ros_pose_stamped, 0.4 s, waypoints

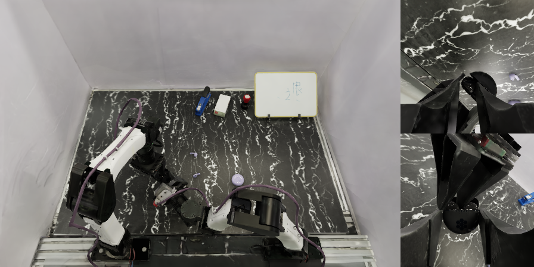R 229 154 108, 78 63 4, 53 -70 48, 49. L 240 181 109, -15 4 -99, 89 -43 -15, 22. Camera -123 31 975, 53 -1 -84, -1 -100 0
right_pose: {position: {x: 0.2293, y: 0.1543, z: 0.1079}, orientation: {x: -0.574, y: -0.385, z: -0.720, w: 0.062}}
right_gripper: {position: 0.0495}
left_pose: {position: {x: 0.2405, y: 0.1813, z: 0.1088}, orientation: {x: -0.845, y: -0.529, z: 0.055, w: 0.056}}
left_gripper: {position: 0.0220}

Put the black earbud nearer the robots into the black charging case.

right_pose: {position: {x: 0.2361, y: 0.1476, z: 0.1140}, orientation: {x: -0.571, y: -0.392, z: -0.710, w: 0.128}}
right_gripper: {position: 0.0383}
left_pose: {position: {x: 0.2614, y: 0.2040, z: 0.1474}, orientation: {x: -0.823, y: -0.563, z: 0.073, w: 0.018}}
left_gripper: {position: 0.0216}
